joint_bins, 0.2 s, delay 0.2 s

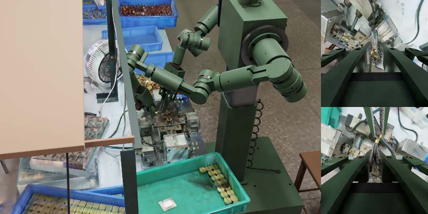R joints 150 -123 23 68 32 -103 -125, 383 64 176, 28 14 -95, 45 -89 0, 10. L joints -142 -121 100 -53 -16 116 -83, 443 87 173, -30 -29 -91, 70 -71 0, 17. Camera 616 1510 1346, -12 -77 -62, -99 15 0

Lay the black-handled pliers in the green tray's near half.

128 127 128 127 128 129 128 115 128 128 128 128 127 128 126 13
